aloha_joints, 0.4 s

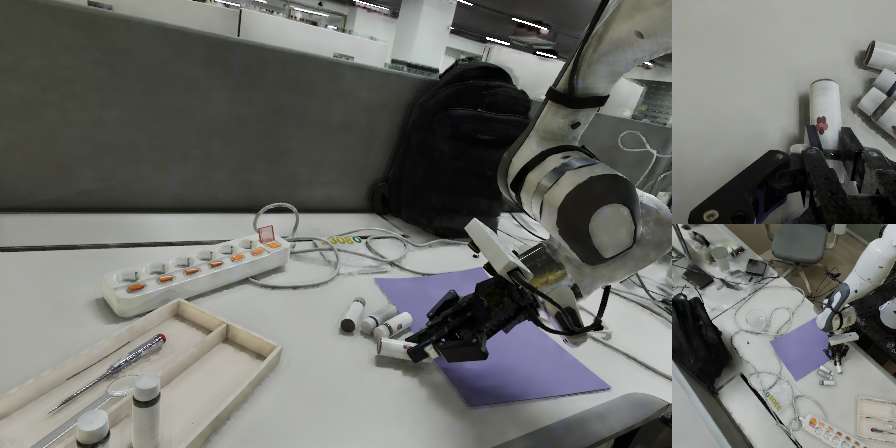R joints -30 28 6 -144 86 137 11, 400 -41 27, 34 62 -71, 87 -49 -1, 22. Camera 75 327 366, 80 -49 -36, -45 -87 18
[-0.525, 0.496, 0.107, -2.513, 1.502, 2.395, 0.193, 0.25]

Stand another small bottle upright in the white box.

[-0.515, 0.214, 0.113, -2.636, 1.352, 2.350, 0.315, 0.00]
